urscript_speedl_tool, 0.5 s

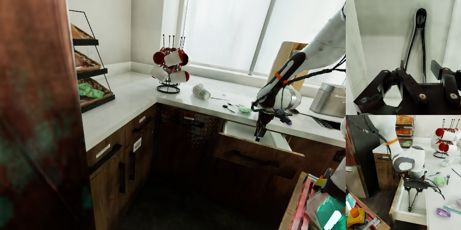R 543 458 811, 1 100 1, -33 1 -95, 56. Camera 389, 5 42 91, 99 -12 0

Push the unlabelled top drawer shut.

speedl(in_tool([-0.001, 0.000, 0.000, 0.00, 0.00, 0.00]), a=5)
rq_move(94)
